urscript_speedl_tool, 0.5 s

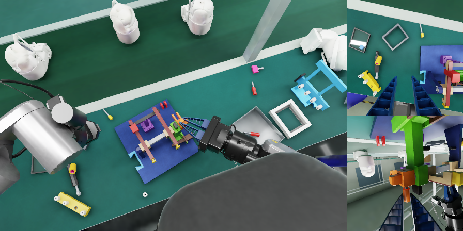R 33 725 234, -87 13 47, -48 -3 -88, 12. L -254 665 158, -13 97 22, 85 0 53, 28. Camera 878, 0 94 33, 100 0 0

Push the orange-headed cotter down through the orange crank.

speedl(in_tool([0.011, 0.000, 0.001, 0.00, 0.00, 0.00]), a=5) # right
rq_move(255) # right
speedl(in_tool([0.000, 0.000, 0.000, 0.00, 0.00, 0.00]), a=5) # left
rq_move(186) # left
